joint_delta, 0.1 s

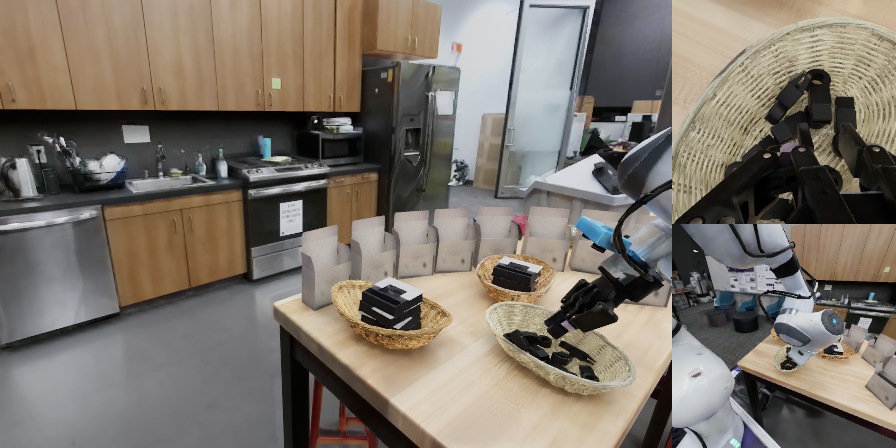R joints -3 -22 -25 -163 54 144 69, 380 -82 63, 42 46 -78, 65 -76 -10, 27. Camera 77 516 423, 84 -45 -31, -47 -88 1

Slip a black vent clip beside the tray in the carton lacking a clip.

R521519512508530522506501
